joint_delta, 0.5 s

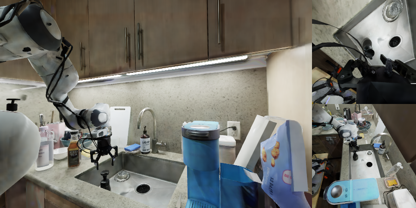R joints 58 30 -34 -117 18 137 140, 525 229 44, -5 -10 -99, 81 -59 2, 72. Camera 7 -300 388, 92 39 -1, 39 -92 -2

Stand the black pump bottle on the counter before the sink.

R466543540499541548465501
